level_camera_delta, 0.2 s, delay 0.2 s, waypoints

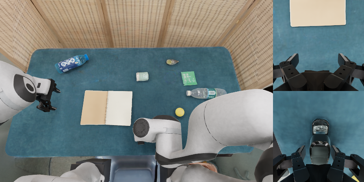R 139 854 71, 36 93 -1, -6 3 100, 55. L -412 736 241, 17 99 0, -3 0 -100, 85. Camera 875, 1 93 37, 100 -1 0

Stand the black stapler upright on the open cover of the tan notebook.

R494498511503499503501 L500500500500500500501
